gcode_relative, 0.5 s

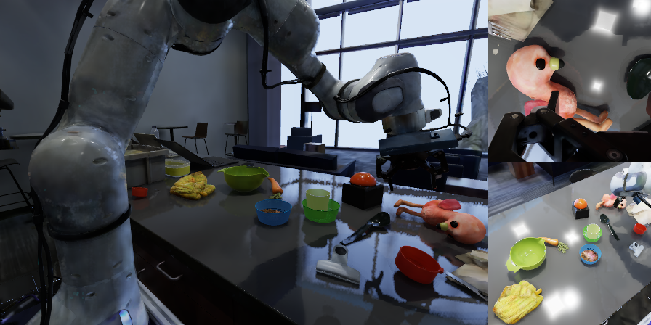R 632 -377 138, 28 -16 -95, -19 96 -22, 84. Camera -110 -447 345, 73 65 -21, 67 -75 -2

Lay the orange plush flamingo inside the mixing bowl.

G91 G1 X40.9 Y-49.0 Z-1.7 A-3.6 B-0.1 C8.0 S84.2
